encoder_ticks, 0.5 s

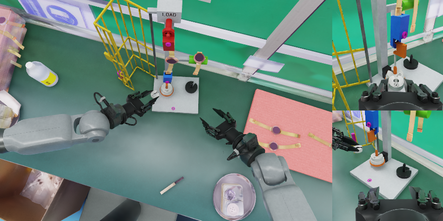R joints -3 15 -60 92 63 0 -26, 530 -237 116, 50 65 -57, 79 -61 0, 64. L joints 16 -50 49 -101 -66 17 -31, 552 -12 105, 73 -46 -50, -53 -85 0, 34. Camera 295 -137 997, 23 7 -97, 28 -96 0
2009,2213,1366,3097,2762,2042,1747,64,2232,1478,2605,900,1302,2243,1697,34

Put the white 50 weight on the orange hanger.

2009,2213,1366,3097,2762,2042,1747,65,2218,1446,2601,936,1299,2252,1704,0
